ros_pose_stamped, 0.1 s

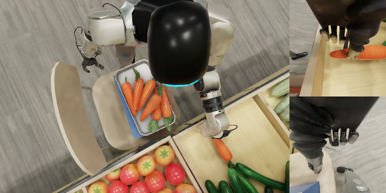R -47 -275 146, 30 55 -78, -1 82 57, 72, tips -17 -65 142, -16 -158 135, 5 -90 98, 16 -93 90, 31 -98 80. L 313 207 270, 47 -25 -85, -31 85 -42, 17, tips -12 93 134, -14 123 131, -3 95 93, 11 100 86, 25 101 78. Camera 230 -67 1159, -11 1 -99, 10 100 0
right_pose: {position: {x: -0.0473, y: -0.2749, z: 0.1455}, orientation: {x: 0.039, y: 0.944, z: 0.295, w: 0.145}}
right_gripper: {position: 0.0720}
right_thumb: {thumb_x: -0.0167, thumb_y: -0.0649, thumb_z: 0.1421}
right_index: {index_x: -0.0163, index_y: -0.1580, index_z: 0.1353}
right_middle: {middle_x: 0.0046, middle_y: -0.0904, middle_z: 0.0985}
right_ring: {ring_x: 0.0163, ring_y: -0.0925, ring_z: 0.0903}
right_little: {little_x: 0.0313, little_y: -0.0981, little_z: 0.0803}
left_pose: {position: {x: 0.3126, y: 0.2072, z: 0.2698}, orientation: {x: -0.206, y: 0.938, z: -0.178, w: 0.214}}
left_gripper: {position: 0.0174}
left_thumb: {thumb_x: -0.0116, thumb_y: 0.0926, thumb_z: 0.1340}
left_index: {index_x: -0.0138, index_y: 0.1230, index_z: 0.1312}
left_middle: {middle_x: -0.0030, middle_y: 0.0953, middle_z: 0.0930}
left_ring: {ring_x: 0.0109, ring_y: 0.0995, ring_z: 0.0863}
left_little: {little_x: 0.0254, little_y: 0.1007, little_z: 0.0778}

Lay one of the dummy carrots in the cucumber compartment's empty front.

right_pose: {position: {x: -0.0474, y: -0.2750, z: 0.1456}, orientation: {x: 0.039, y: 0.944, z: 0.295, w: 0.145}}
left_pose: {position: {x: 0.3168, y: 0.2107, z: 0.2738}, orientation: {x: -0.199, y: 0.940, z: -0.168, w: 0.220}}
left_gripper: {position: 0.0119}
left_thumb: {thumb_x: -0.0119, thumb_y: 0.0921, thumb_z: 0.1342}
left_index: {index_x: -0.0139, index_y: 0.1237, index_z: 0.1315}
